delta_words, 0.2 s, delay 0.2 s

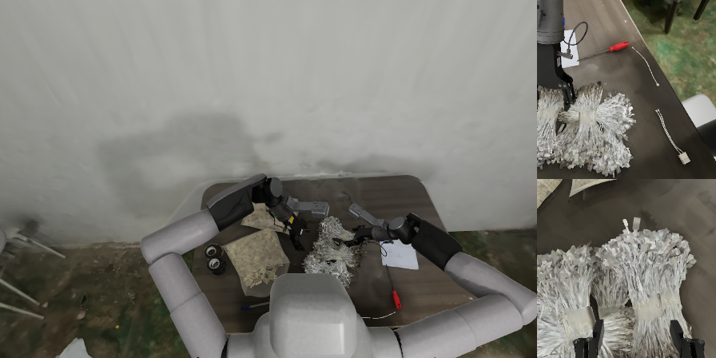R 310 1060 548, -44 83 34, 62 1 78, 67. L 98 891 453, 47 86 -17, -34 -1 -94, 68. Camera 1185, -2 78 63, 100 3 0

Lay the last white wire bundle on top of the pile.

R left 3 up 89 away 5 tipaway 2 open 1 L right 0 tipaway 0 open 1
